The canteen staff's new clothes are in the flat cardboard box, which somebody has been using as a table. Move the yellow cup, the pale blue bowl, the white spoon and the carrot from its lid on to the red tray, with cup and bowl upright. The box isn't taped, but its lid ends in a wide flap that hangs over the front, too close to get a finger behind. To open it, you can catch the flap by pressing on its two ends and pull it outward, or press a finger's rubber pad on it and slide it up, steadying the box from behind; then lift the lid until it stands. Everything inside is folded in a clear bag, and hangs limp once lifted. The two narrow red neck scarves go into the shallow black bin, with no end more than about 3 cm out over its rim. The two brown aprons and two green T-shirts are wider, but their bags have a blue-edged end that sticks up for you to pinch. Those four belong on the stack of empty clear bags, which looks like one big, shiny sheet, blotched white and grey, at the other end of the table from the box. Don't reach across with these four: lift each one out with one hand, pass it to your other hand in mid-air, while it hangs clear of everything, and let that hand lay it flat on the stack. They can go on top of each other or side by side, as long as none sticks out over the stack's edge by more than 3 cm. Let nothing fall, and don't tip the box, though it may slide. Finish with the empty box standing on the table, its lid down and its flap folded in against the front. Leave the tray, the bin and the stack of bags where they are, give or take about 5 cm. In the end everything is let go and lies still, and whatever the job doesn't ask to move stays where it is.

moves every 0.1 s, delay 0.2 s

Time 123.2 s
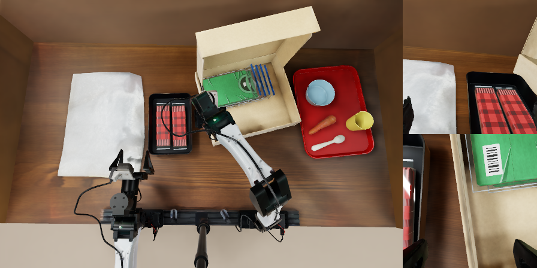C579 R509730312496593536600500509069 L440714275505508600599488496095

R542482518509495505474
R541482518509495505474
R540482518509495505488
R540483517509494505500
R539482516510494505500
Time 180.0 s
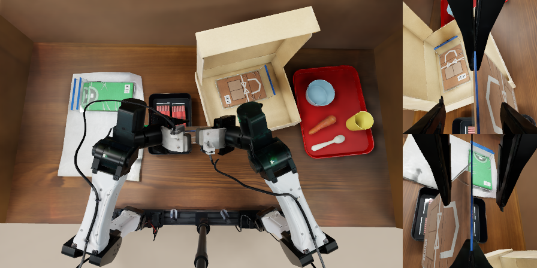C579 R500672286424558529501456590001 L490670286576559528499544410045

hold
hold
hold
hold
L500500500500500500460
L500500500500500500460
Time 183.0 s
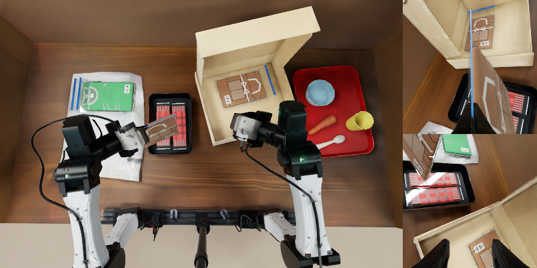C579 R526676295434559546526461588035 L458672289564554555540537416001

R530528521492517503522 L463502502495478489499
R529532522491517503511 L464505502495477489499
R530536523490518503500 L464507503495477489499
R528539525490518503500 L465511502495476489499
R528543526489519503500 L464515502494475490499
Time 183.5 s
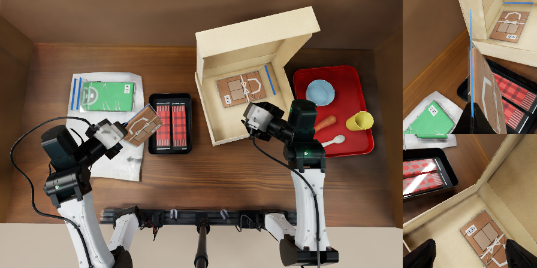C579 R537682302441559555543465583057 L444672291552550569565528430001

R527546525487519503500 L465520501494475490499
R528547525487519503500 L465522502494474491499
R528546525488519503500 L466526501494474491499
R528547525489519503500 L467529500493473490499
R528547524489519503500 L466531500493472490499
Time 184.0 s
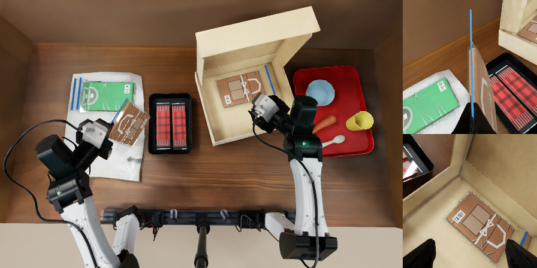C579 R547693313453561564562471573057 L431679292534549580587516453001

R528548523488520503500 L466531500494472491499
R528548522488520504500 L465531499494471491499
R529548522489520504500 L464531498494471491499
R529548522489520503500 L472521498496478494499
R529549521489520503500 L480511498497485497499
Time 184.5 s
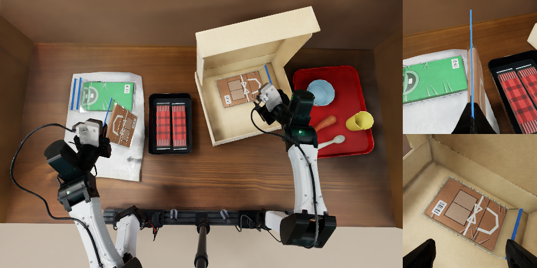C579 R555705323465564568576477560057 L421691294514552584598503481001

R529548521489520503500 L487503498499491499499
R530547521490520503500 L489500499500494501499
R524534515492515502500 L491499499500496501499
R523528515494514502500 L492499499500497502499
R522521517496514502500 L493499499
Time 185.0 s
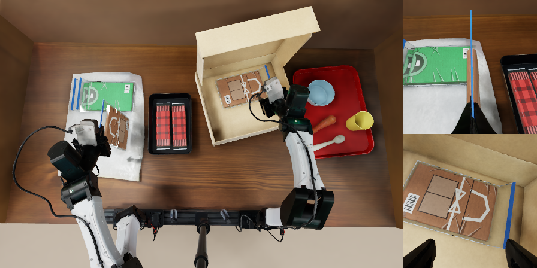C579 R563719331477569568587484546057 L417696293506555583600498494001

R522521519497514502500 L495499499
R518518514497511501500 L497499500
R517516512497509501500
R516513513498509501500
R516513513498508501500
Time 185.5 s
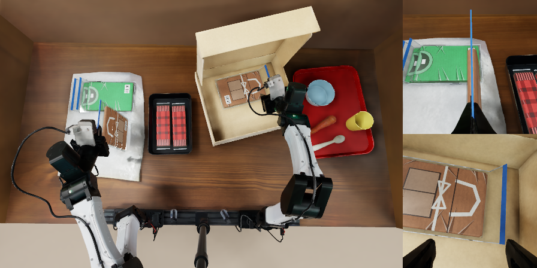C579 R568728335485573566593488534057 L415696293503555583600499497001

R515514511498508501500
R515514510498507501500
R515513510498507501500
R515512510498507500500
R514512510498507500500
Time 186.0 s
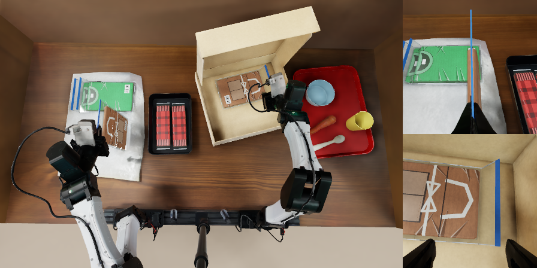C579 R570730338488574566595489529057 L415696293503555583600499497001

R513511508499506500500
R511509506499505501500
R510508505499504501500
R509508505499503501500
R509509505499503500500
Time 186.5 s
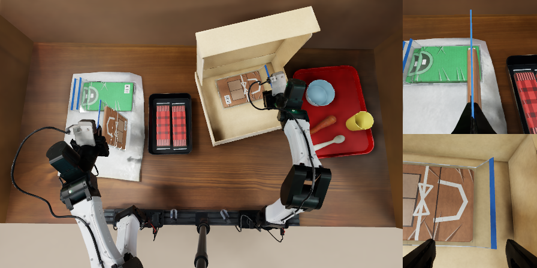C579 R572732339490574566596490526057 L415696293503555583600500497001

R509509504499503500500
R508507503
R505503502
R502500502
hold
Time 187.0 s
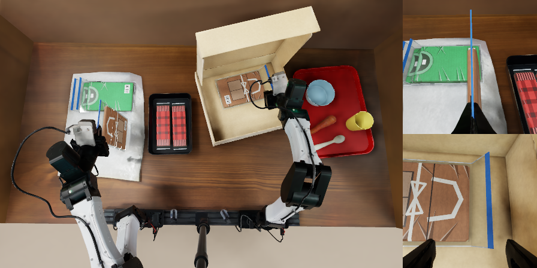C579 R574734340492575565597490524057 L415696293503555583600500497001

hold
hold
R500506502 L490508500501500497499
R500512504 L480517500501500495499
R499518505 L475528499499501493499
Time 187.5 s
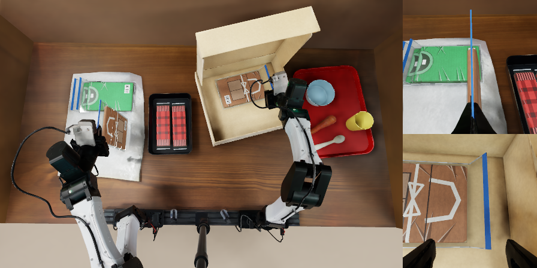C579 R574734341492575566597490523057 L414695293502555584600500498001

R499521504 L478539499497503491499
R499520504 L480538499498504491499
R498519503 L482534500499505491499
R498517504 L484539499498506489499
R497516505 L485544499497506488499
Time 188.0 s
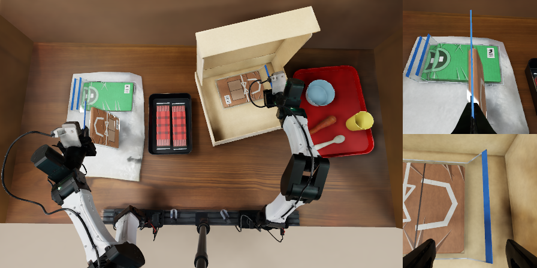C579 R575740344492574566597490523057 L400702294500552585600496503001

R497514506 L486545498497506488499
R496512507 L486543498498505488499
R495510507 L486542498499505488499
R495509508 L486540498499505489499
R495509507 L486538499500505489499
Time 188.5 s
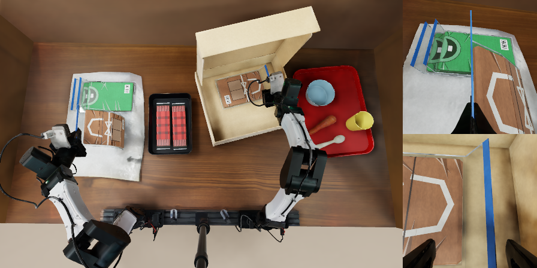C579 R575746346493575566597490522057 L388714294506553584599487502001

R494510507 L485534500501504491499
R494510507 L481529502502504492499
R494510507 L480526503503504493499
R494510508 L479526504503503493499
R493510508 L479527503503503493499
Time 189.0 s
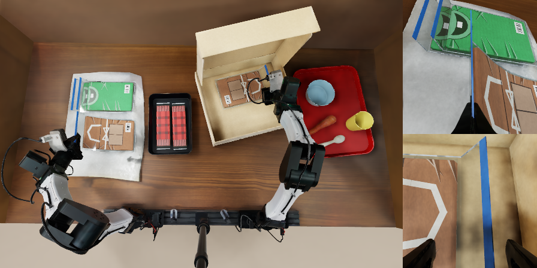C579 R576750349493575566597490522057 L380730293513555583597475501001

R492507505 L488517503503503494499
R492505501 L489515502503503495499
R492501500 L489514503503503495499
R491501500 L487517503502502495499
R491501500 L493514501501502495499
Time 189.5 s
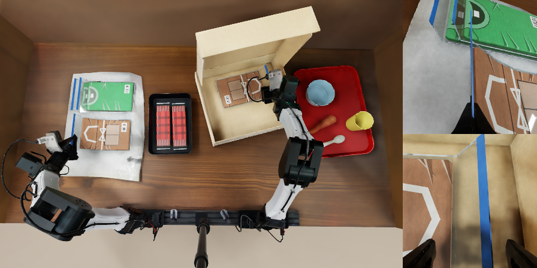C579 R576753352494575566597490521057 L372740294517553583595469500001

R491501500 L496512501501502495499
R493501500 L496510501502502495499
R496501500 L496512500501501494499
L497512500501501494499
L498511500501501494499
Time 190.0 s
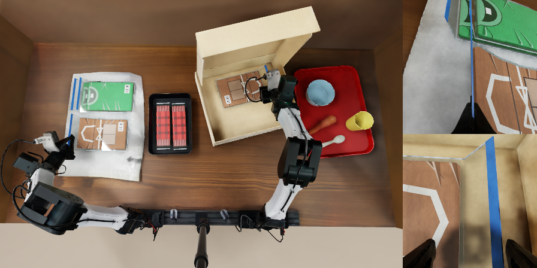C579 R574753352493575566597490522057 L367744294519552583594467499001

L498511500501501494499
L498511500501501494499
L499510500500501495499
L501508499500501495499
L503506499500501495499
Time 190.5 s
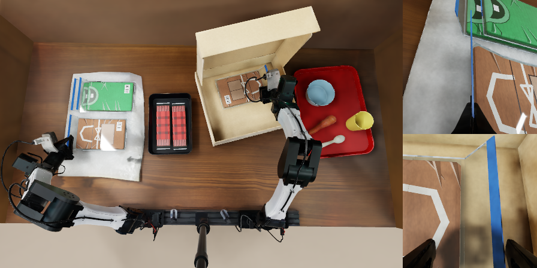C579 R574753352493575566597490522057 L365747294520551584594465499001

L503506499500501495499
L504506500500501495499
L504506500501501495499
L504505500501501496499
L504503500501501497499
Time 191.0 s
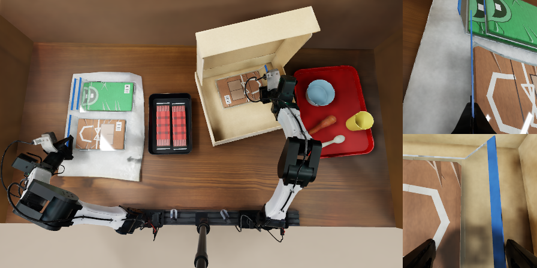C579 R574753352493575566597490522057 L364748294521551583593464499001

L503500500
hold
hold
hold
hold
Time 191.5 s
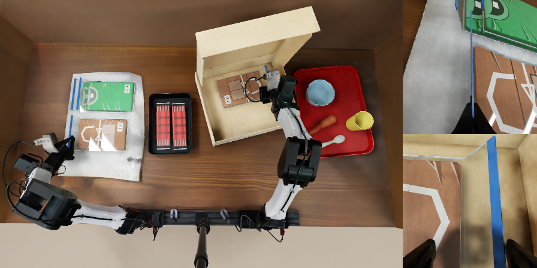C579 R574753352493575566597490522057 L365749294523550584592461498001

R500500500500500500460 L500500500500500500540
R500500500500500500460 L500500500500500500540
R500500499500499500463 L500501500499500500528
R499500499500499501481 L499501500499500500506
R502503497498500500495
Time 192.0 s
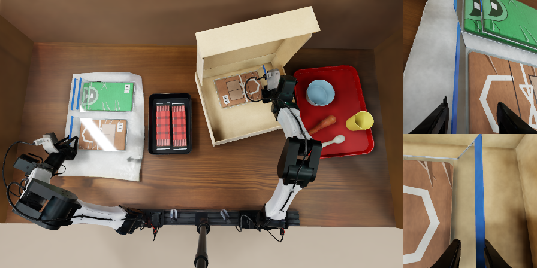C579 R574752352493575566597490522012 L365748294523549584592461498041

R503503497 L499502500
R502503497 L500503499
R502502498 L500502499
R497489493499498500500 L496488496
R493475489499496501500 L491475492
R490462486500494501500 L486461490501500504500
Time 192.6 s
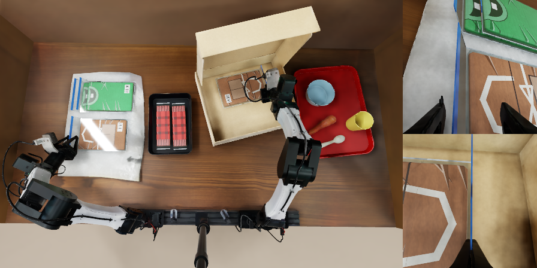C579 R573752352492575566597490523001 L365748294524550583591460498045

R488450485502493502500 L483451490503501507500
R487441489505491502499 L495446493505505510500
R486433491508491502500 L505443496508508513500
R486429492509490502500 L520448499509511515500
R487426493510490502500 L528453500510513515500
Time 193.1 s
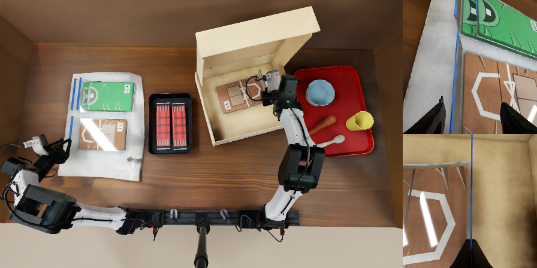C579 R571746345488580558596495527001 L363739290527552581590455498045

R488425493511490502500 L535458500510515514500
R489423494512490503500 L540463501510516513500
R490422493512490503500 L544467502510517513500
R491422492512490503500 L546468501510516512500
R494422490512490502500 L546469500510516512500
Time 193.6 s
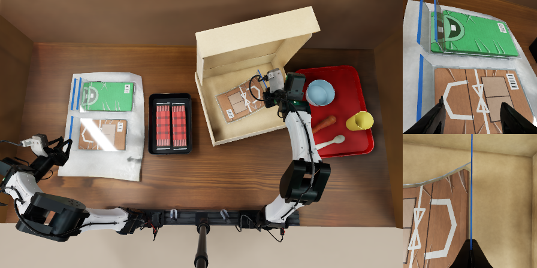C579 R567732339481581556594498534001 L371725288533549581593466483045

R496423489512491502500 L546469499510516511500
R498423488512491502500 L546470499509516511500
R498424488512491503500 L545471499509516511500
R498424487513491503500 L546471499510516511500
R498424486513491503500 L545472498510516511500
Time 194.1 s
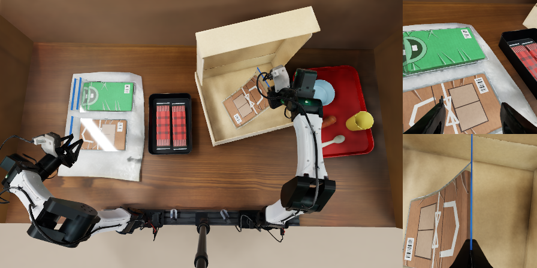C579 R565713333472580553590502544001 L389714287544546577590479461045

R497423484513491502500 L545472497510515510500
R496423484513491502500 L545472497509515510500
R494424483514490502500 L545472497509515510500
R491426482515489503500 L545472497509515510500
R483434478515486503500 L544472497509515510500
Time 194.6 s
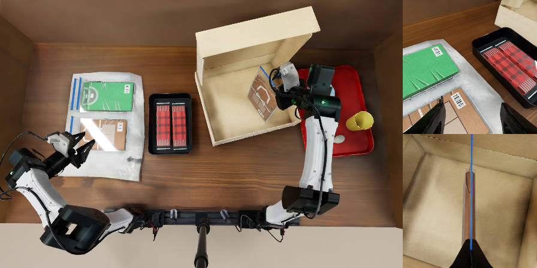C579 R564695326466579551586505550001 L404704286555545571581493442045

R476441475516483503500 L543471497509515510500
R467450473517481502500 L541470497509514510500
R460453471519479501500 L540468497510514511500
R455460468519478500500 L541468497509514510500
R451470467518477501500 L541469496509514510500
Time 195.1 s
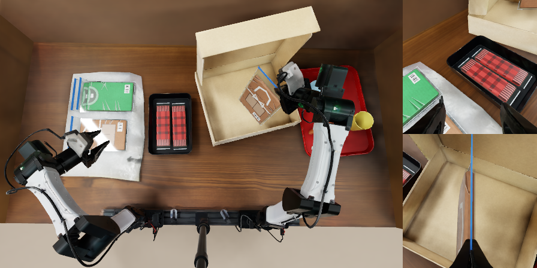C579 R561683321459576550580503560001 L419696285563545563570503428045

R452478468516478501500 L540471495508514510500
R454481468515478501500 L540472494507513510500
R454480468515478501500 L540473494507513510500
R455479467516478501500 L540474493506513509500
R455479467516478501500 L539474493505512509500
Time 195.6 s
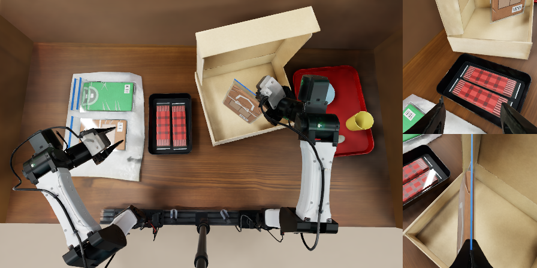C579 R543678311447570549560490579001 L437684285571546554550520416045

R456480466516478501500 L539474492504511509500
R457480467516479501500 L538474491504511509500
R458481467515479502500 L538475491504511508500
R458481466515479502500 L537476491504510508500
R459482466515479502500 L536476492504510508500
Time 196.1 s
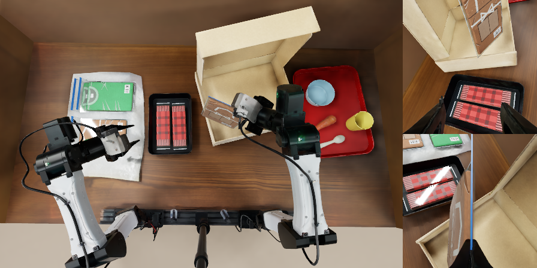C579 R525676302438566543538478590001 L453673284576549543529533410045

R459482466515479502500 L536477492503510508500
R461483466514479502500 L535478494503510509500
R462483466514479501500 L534482496501509509500
R462483467514480501500 L533483497502509509500
R475483476512486502500 L527495501501504506500
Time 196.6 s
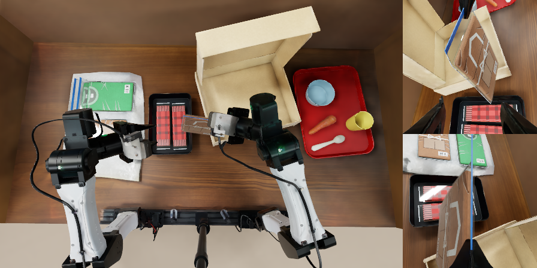C579 R508676293430563533514467593001 L469662281578553532507543410045

R489484485510492503500 L522507505499500504500
R499485491508496503500 L518516507497497503500
R501486492506497503500 L518523506495496502500
R501486492506498504500 L511518502495496502500
R501485492505498504500 L510514498496496501500
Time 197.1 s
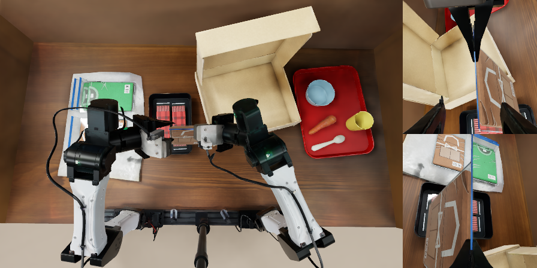C579 R500675288426562527501460592001 L481661283578556527497547412045

R501487492504498503500 L510510498498497501500
R500490494503498503500 L512511498498497501500
R499495496 L507508497498497501500
R499499498 L505507496498497501500
L505505496
